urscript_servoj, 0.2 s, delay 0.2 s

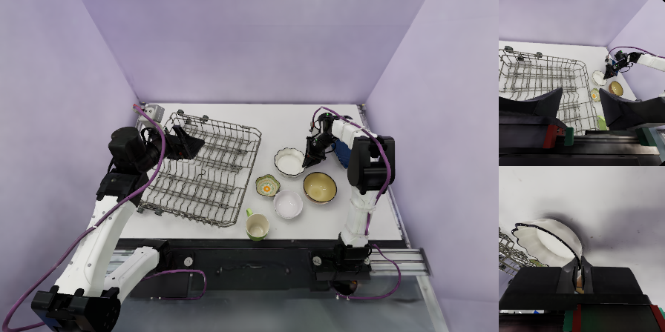R joints 1 124 91 -54 -18 11, 385 -231 33, 5 32 -94, -14 -93 -33, 7. L joints -6 54 52 -13 25 -20, 307 189 309, 83 -52 -22, -40 -81 42, 84. Camera -111 12 857, 51 0 -86, 0 -100 0
servoj([0.0249, 2.1620, 1.5960, -0.9454, -0.3159, 0.1949]) # right
rq_move(235) # right
servoj([-0.1102, 0.9363, 0.9085, -0.2256, 0.4382, -0.3406]) # left
rq_move(20) # left

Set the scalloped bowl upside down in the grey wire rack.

servoj([0.0298, 2.1647, 1.5815, -0.9406, -0.3017, 0.1993]) # right
rq_move(255) # right
servoj([-0.1681, 1.1179, 0.9427, -0.1932, 0.5899, -0.1838]) # left
rq_move(34) # left
